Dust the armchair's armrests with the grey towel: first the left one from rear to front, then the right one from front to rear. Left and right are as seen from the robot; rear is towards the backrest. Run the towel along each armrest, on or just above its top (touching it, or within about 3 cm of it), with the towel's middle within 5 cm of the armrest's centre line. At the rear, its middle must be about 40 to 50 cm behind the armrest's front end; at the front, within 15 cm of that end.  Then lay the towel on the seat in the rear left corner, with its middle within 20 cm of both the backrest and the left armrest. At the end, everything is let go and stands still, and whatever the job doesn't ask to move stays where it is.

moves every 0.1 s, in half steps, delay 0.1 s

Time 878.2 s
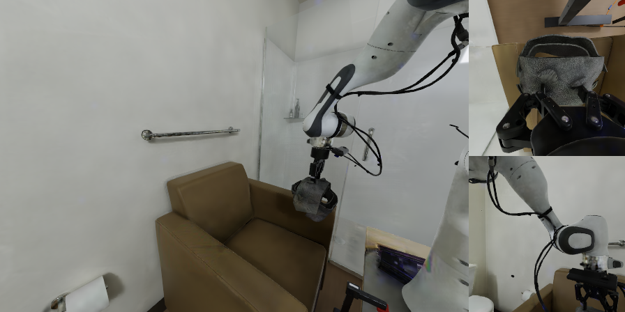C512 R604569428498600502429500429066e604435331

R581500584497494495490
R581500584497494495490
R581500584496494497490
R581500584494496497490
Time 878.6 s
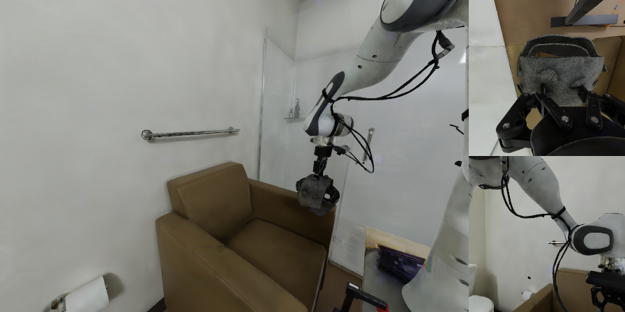C512 R613569438499600502429500429066e602438338

R581502584494496497490
R579502584496496497490
R582510578496494497490
R585516572496494499490
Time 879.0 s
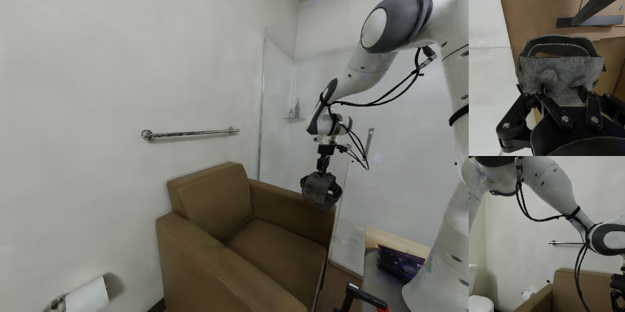C512 R624568448499600501429501429066e601443347

R584520564496494499490
R582534535496494499490
R578548507496494499490
R573556486
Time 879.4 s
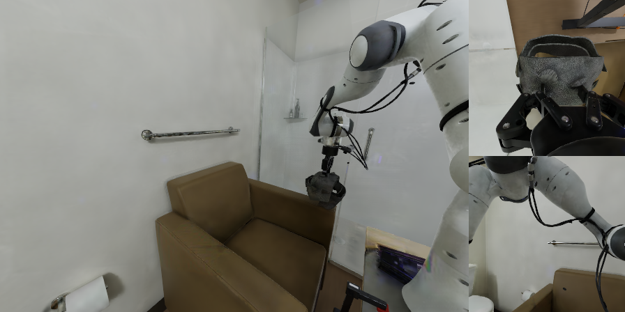C512 R636573455500600500429500429066e603449356

R570560473
R569558469
R561554466
R544536476
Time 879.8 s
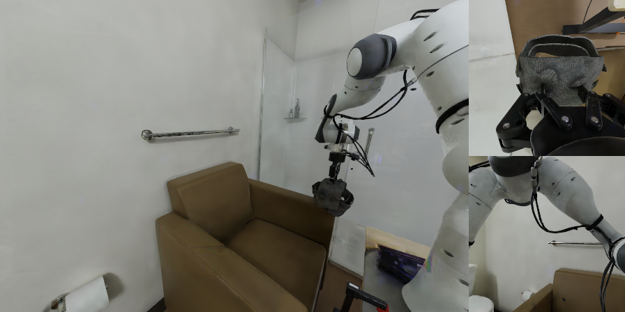C512 R644580451500600498430499429066e605451359

R533532480
R526532485
R524536487
R522534489
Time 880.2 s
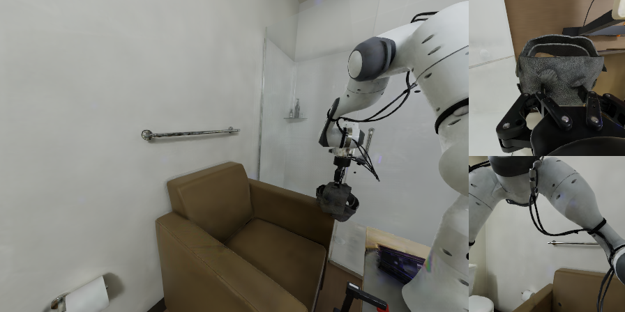C512 R649584448499600499430499429066e606452360

R517536494
R512536500
R508536501
R508536501
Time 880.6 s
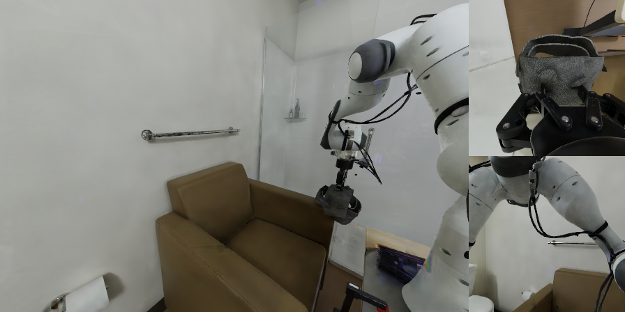C512 R650588446499600499430499429066e607453361

R512530500
R516524500
R518516502
R518510502
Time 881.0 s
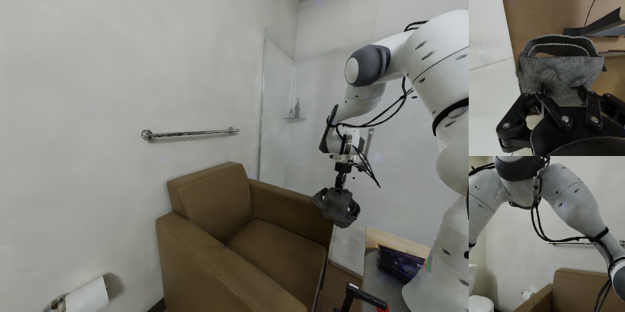C512 R650592445500600498430499429066e607455363

R516504504
R516502504
R514502504
R514502504
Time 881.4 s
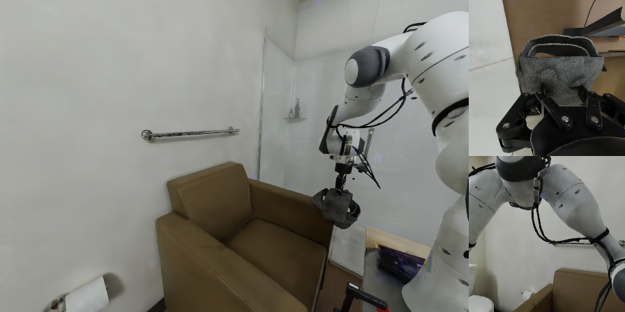C512 R650593445500600498430499429066e607455364

R514502504
R510502501
R504500503
hold
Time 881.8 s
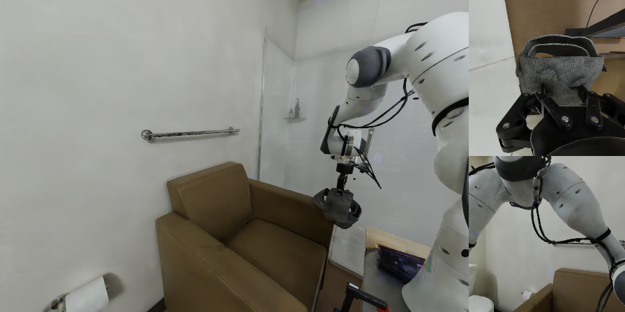C512 R652593446500600499431499428066e608455364

hold
hold
hold
R477502521
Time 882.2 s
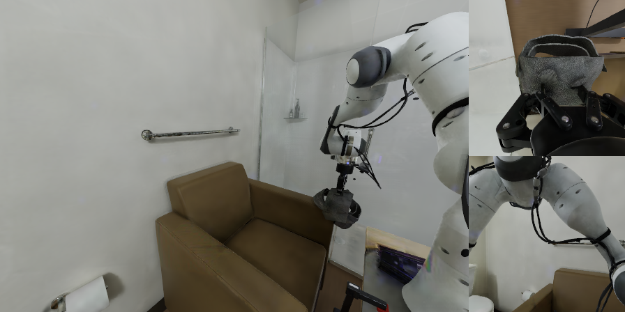C512 R652593446500600500431499427066e608455364

R454506540
R436508554
R427516561
R425520562496506499490
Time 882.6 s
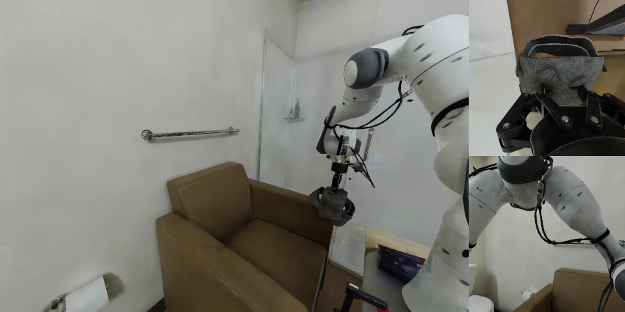C512 R644593453499600501433501426066e606457366

R427522559496506499490
R432532557496506499490
R434540555496506499490
R436546554494506499490
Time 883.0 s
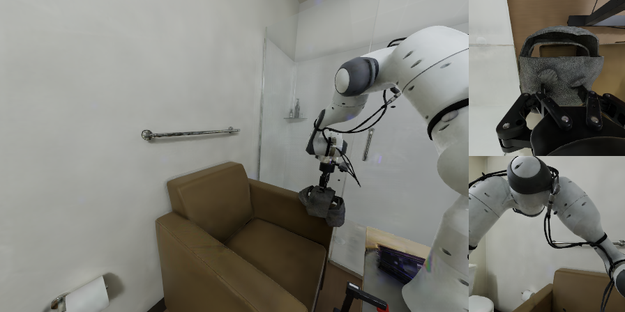C512 R635596461499600502433501426066e603462369

R432540557496506501490
R429530561
R427520563500504502490
R427512565499504504490
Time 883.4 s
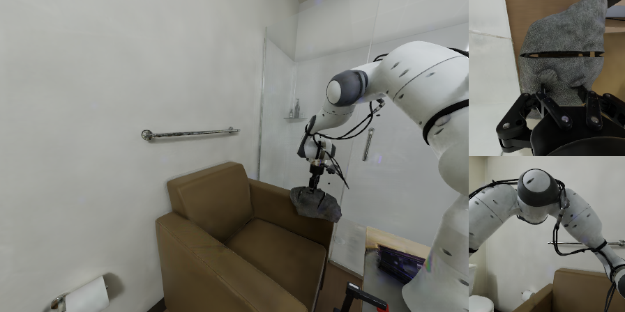C512 R623602470498600503433501426066e600469374

R425506564501506504490
R427504563501506506490
R425504562503506506490
R425504562503504506490
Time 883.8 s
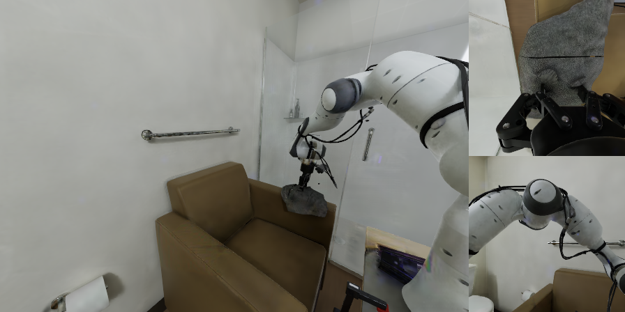C512 R612602480495600506432501426066e598475377

R425504562503504506490
R425504562505504509490
R423502564507504511490
R423502564507504511490
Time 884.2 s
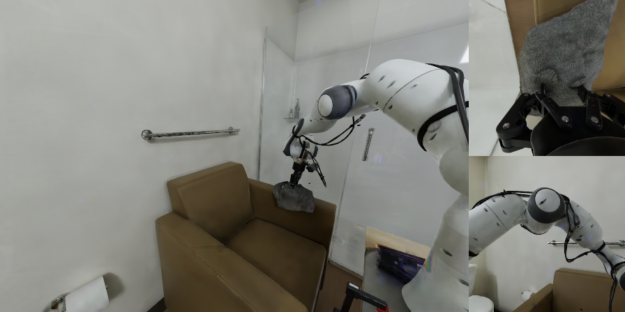C512 R602602488491599511432502426066e597479379

R422504566507504511490
R422504566507506511490
R422506566509506511490
R422506566509504511490
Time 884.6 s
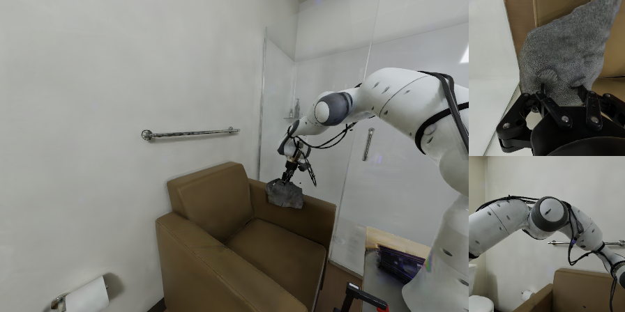C512 R591601497485598516432502427066e595485381

R427506565509504511490
R433508559507504511490
R442508553507504509490
R461510537503504506490
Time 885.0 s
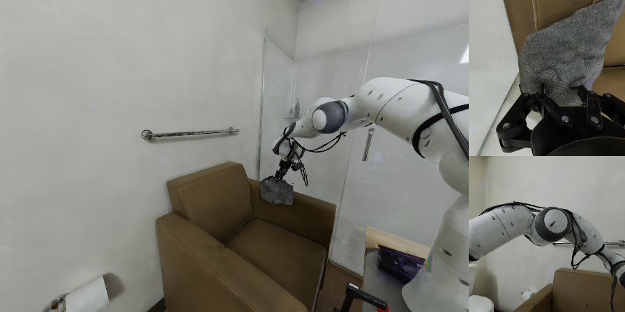C512 R581601506480596521432502427066e595491383

R466508530501504504490
R468508526501504504490
R469506522
R471506518499502504490
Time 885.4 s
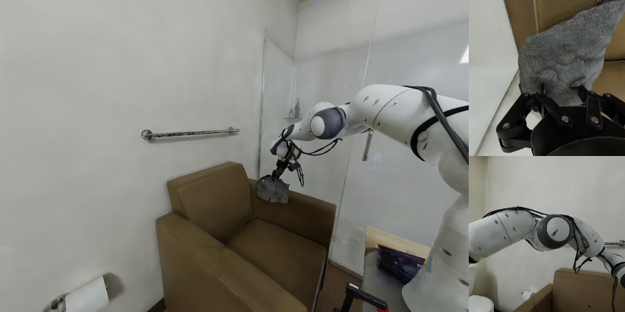C512 R576601511478594524431503427066e595497384

R473506517
R476506515499502504490
R476506513
R476506511
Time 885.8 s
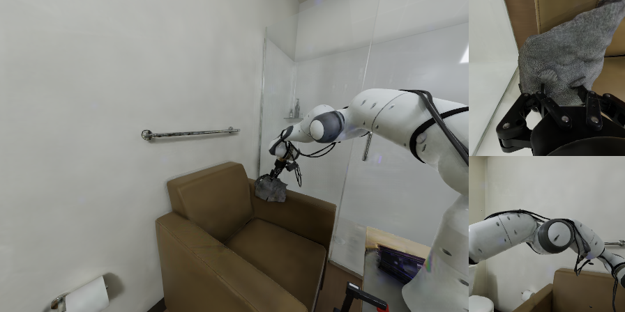C512 R573601513477594526431503427066e595500385

R479506507
R484506502
R486508498
R488508496
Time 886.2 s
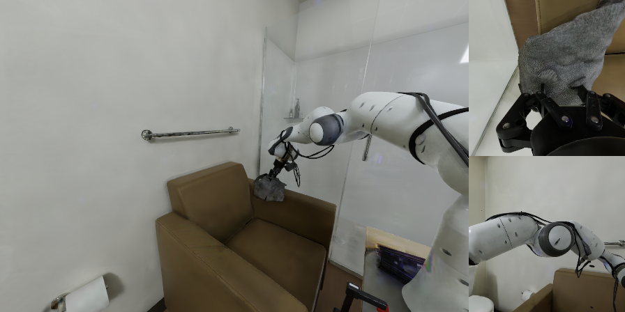C512 R572601515476593527431503428066e595502385

R489506494
R491506495
R493506495
R496504497
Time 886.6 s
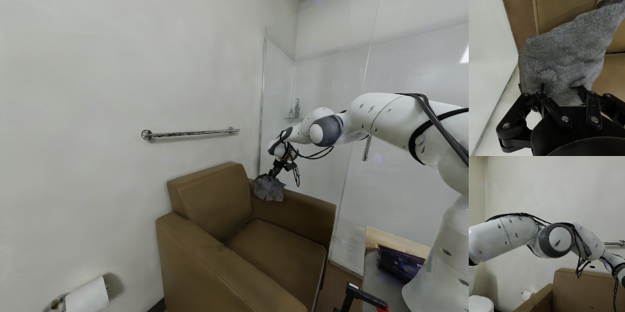C512 R571601514475593526431502428066e595503385

R499504496
R499504496
R499504496
R501502496
